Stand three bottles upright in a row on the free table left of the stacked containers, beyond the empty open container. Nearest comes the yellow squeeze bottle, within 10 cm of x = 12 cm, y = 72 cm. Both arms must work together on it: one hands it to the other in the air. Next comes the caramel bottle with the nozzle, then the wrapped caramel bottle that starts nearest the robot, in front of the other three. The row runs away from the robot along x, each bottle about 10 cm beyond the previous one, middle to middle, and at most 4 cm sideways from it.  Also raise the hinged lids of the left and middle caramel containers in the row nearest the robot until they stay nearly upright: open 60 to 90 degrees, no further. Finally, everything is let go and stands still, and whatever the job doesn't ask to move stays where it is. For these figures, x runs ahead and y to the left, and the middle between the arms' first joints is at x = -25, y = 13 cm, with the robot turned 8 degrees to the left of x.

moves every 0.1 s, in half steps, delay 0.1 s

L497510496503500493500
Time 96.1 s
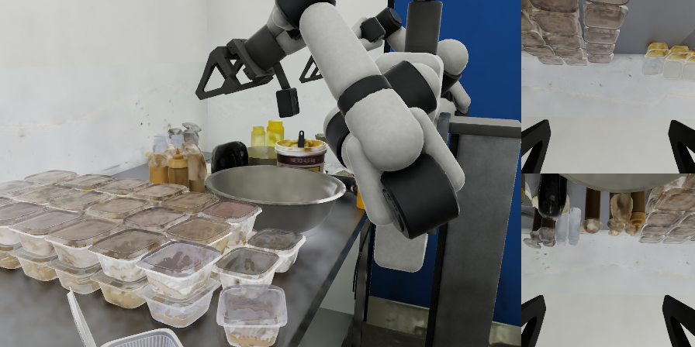C515 R532519566429562533459502409089e629535565 L482518445426561529464501407089e548540379

L498518498508504489500
L495534493515504480500
L494544489518504475500e524508496
L494560487522506468500e530512497
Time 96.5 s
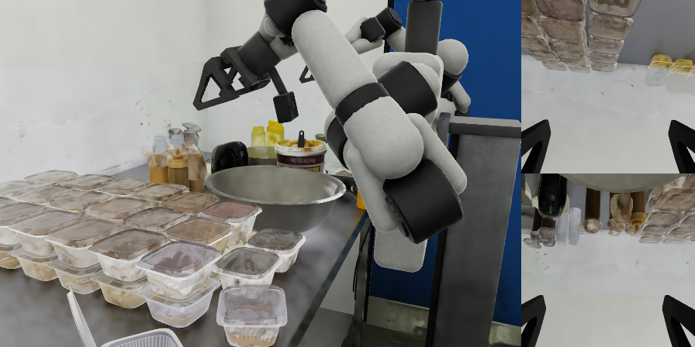C515 R532519566429562533459502409089e629535565 L481522443433566534464511407089e549541379

L496574486525506462500
L499584492526506460500
L501584494528504459500
L511586504528506459500
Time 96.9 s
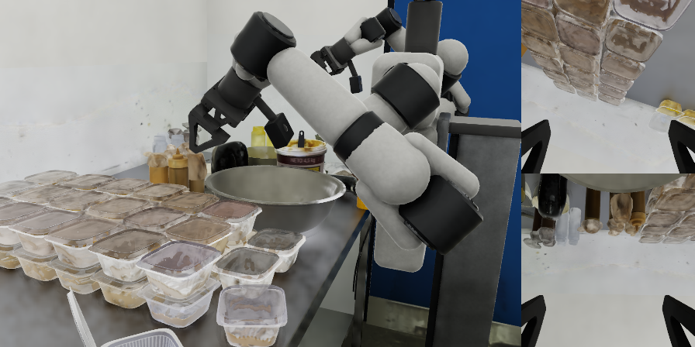C515 R532519566429562533459502409089e629535565 L480538441453574548467536412089e554545379

L514588510527504462500
L523590521527506462500e514540514
L528590526526506460500e513542516
L538586535525506462500
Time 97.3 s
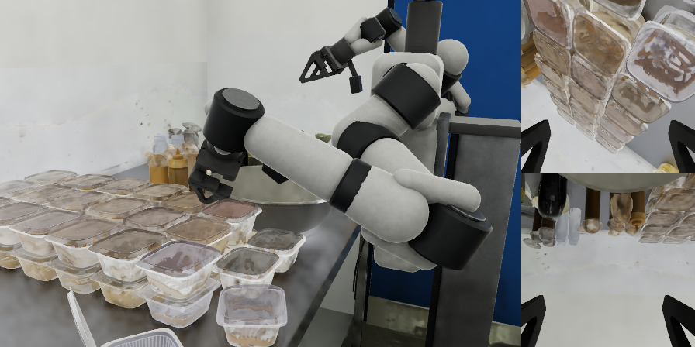C515 R532519566429562533459502409089e629535565 L483558444477574563480560423089e558551381

L545584544523508462500
L557582558522508460500
L564578565520508459500
L566564577520506459500
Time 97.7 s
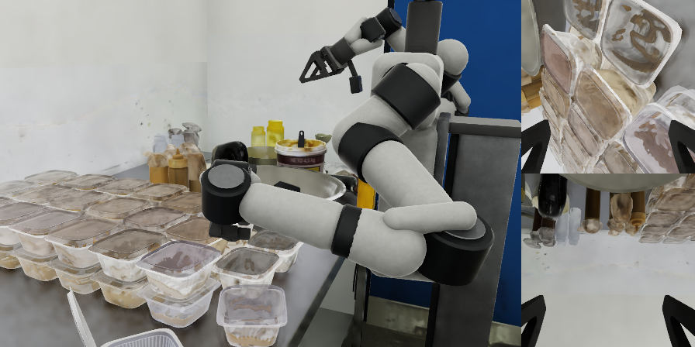C515 R532519566429562533459502409089e629535565 L493576453501567574496574433089e561557383

L565556581518504457500e512534523
L552536587514504461496e500534524
L532522590509502466500
L508506590504500475500
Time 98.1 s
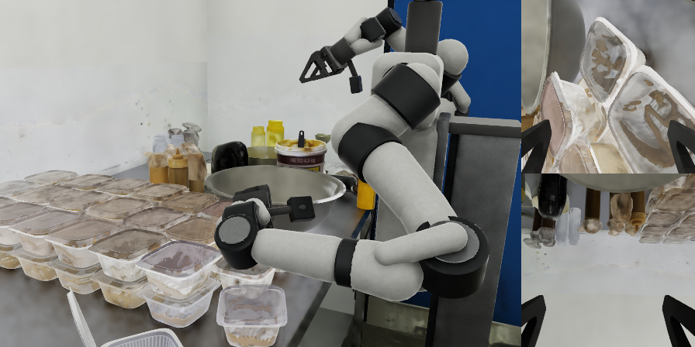C515 R532519566429562533459502409089e629535565 L506588470522555581519579442086e562562387

L497500589500498476500
L487486591499498478500
L486478593499498480500
L473452589499498478495
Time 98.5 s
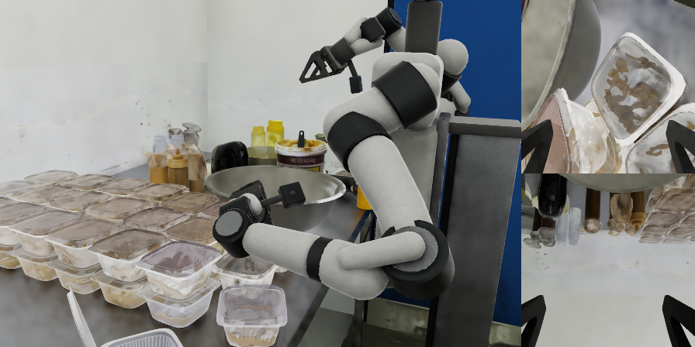C515 R532519566429562533459502409089e629535565 L506589489532550580534573441085e552565390

L462428585500498474495
L439416576500494476500
L419422569498490476500
L407442569496482474500
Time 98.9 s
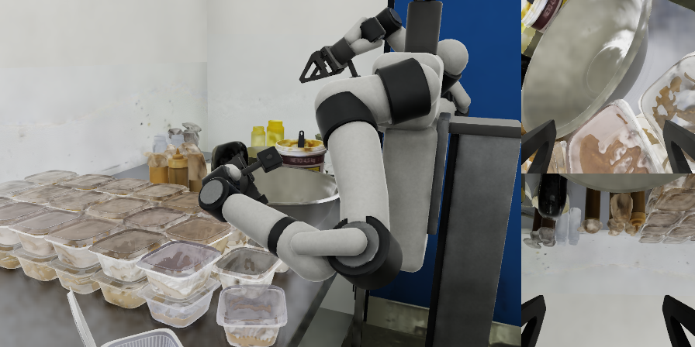C515 R532519566429562533459502409089e629535565 L498577505538544581550564442080e536565398

L404454573494476475500
L405470579492474473500
L407480583490472473500
L410484588490468475500
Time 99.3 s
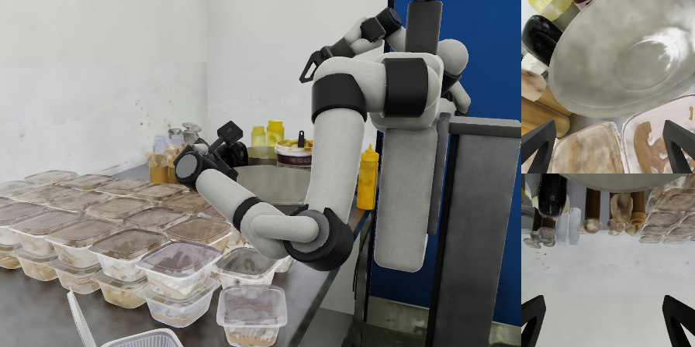C515 R532519566429562533459502409089e629535565 L479571520533543584571547448080e523565411

L413484592490468477500
L420488597488466477500
L422488599487464478500
L430486602487464480500
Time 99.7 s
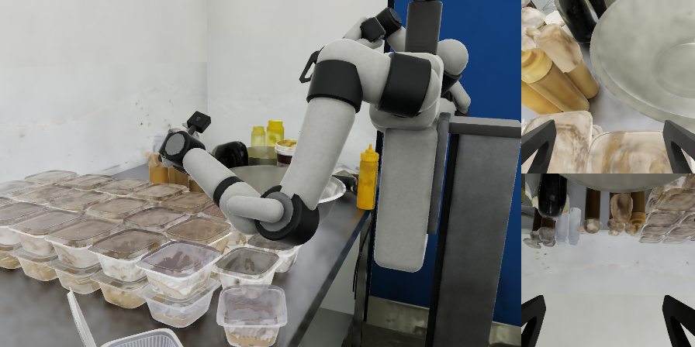C515 R532519566429562533459502409089e629535565 L462571538520546586589527464080e513563428

L434486601487464480500
L447484591487466482500
L456484582485468484500
L469486565488474488500
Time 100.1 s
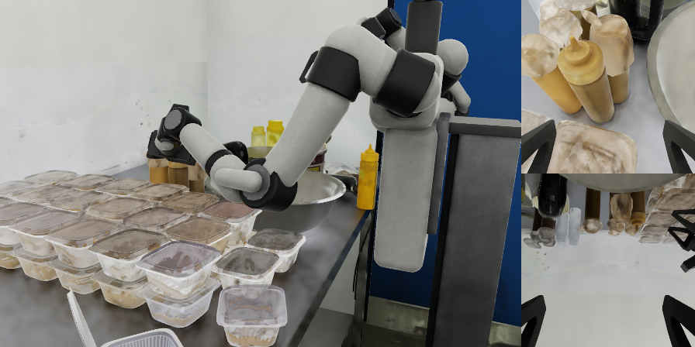C515 R532519566429562533459502409089e629535565 L449570555506554584599509487080e506556448

L480486556491478491500
L490492538491484493500
L494496525491488495500
L494496511496494499500
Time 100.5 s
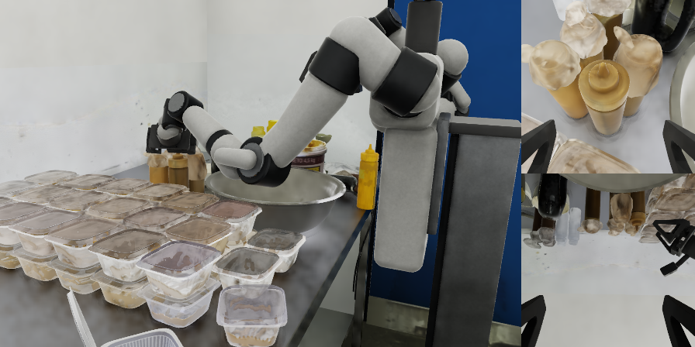C515 R532519566429562533459502409089e629535565 L445569565500559581600501500080e504550460

L497500505
L496502499
hold
hold
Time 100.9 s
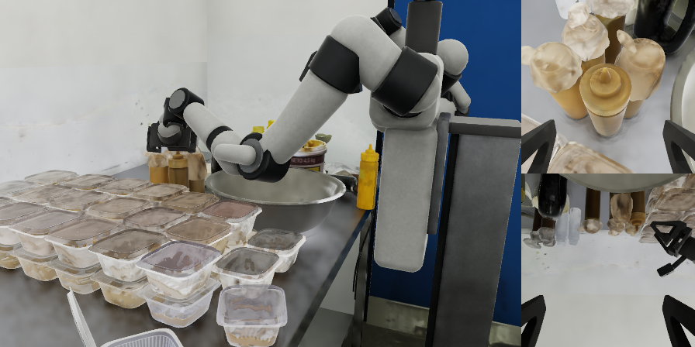C515 R532519566429562533459502409089e629535565 L445568566499560580600500501080e504548463

hold
L496510511
L495522523
L496536543498502500500
L494542555
L496530553
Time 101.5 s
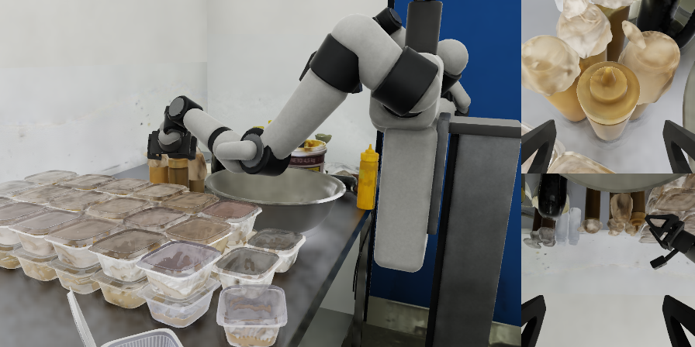C515 R532519566429562533459502409089e629535565 L444576571499562578600500501080e505546468

L499520547
L499508533502502500500
L501502520
L500496510500502502460
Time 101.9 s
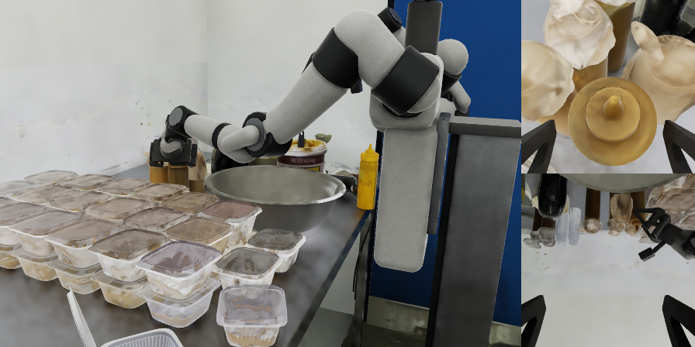C515 R532519566429562533459502409089e629535565 L444582578500562578600499501080e506540476

L499494506500500502460
L498496502500500500460
L498498500502500500460
L498496500502500502460
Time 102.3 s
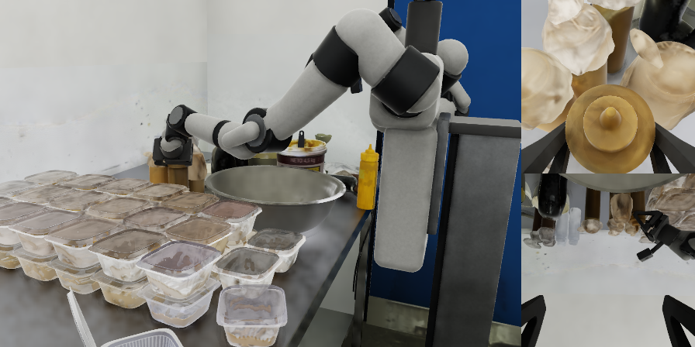C515 R532519566429562533459502409089e629535565 L444581579500562578600499500056e506538478

L498496500502500502460
L498494502
L498496502
hold
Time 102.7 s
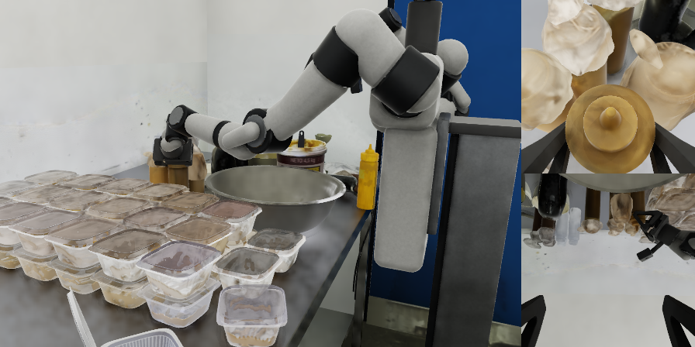C515 R532519566429562533459502409089e629535565 L444581579500562578600499500056e506538478

hold
hold
L497486496
L497476492
L500450488500504498490
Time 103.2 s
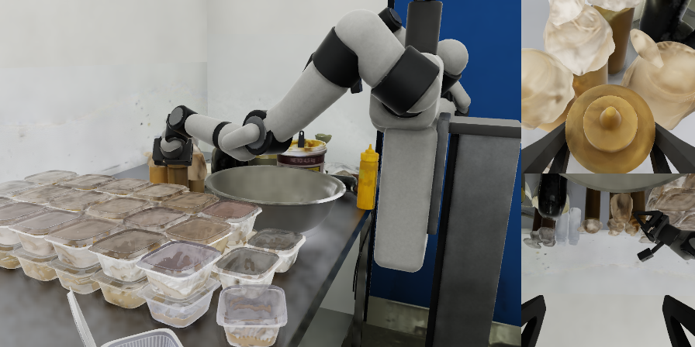C515 R532519566429562533459502409089e629535565 L443581579499562579600500501056e506539477

L502432486
L507396491
L507372493504502501490
L504362483506500501490
